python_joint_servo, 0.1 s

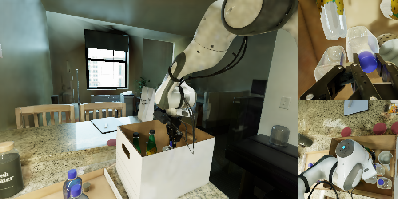R joints 40 25 -39 -125 26 142 84, 551 9 171, -1 0 -100, 99 -17 -1, 30. Camera -7 479 549, 86 -48 -19, -48 -87 4
arm.servo_j([0.703, 0.429, -0.677, -2.185, 0.451, 2.476, 1.465])
arm.gripper.move(0.030)

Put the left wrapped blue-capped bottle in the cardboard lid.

arm.servo_j([0.734, 0.386, -0.707, -2.184, 0.403, 2.442, 1.507])
arm.gripper.move(0.000)
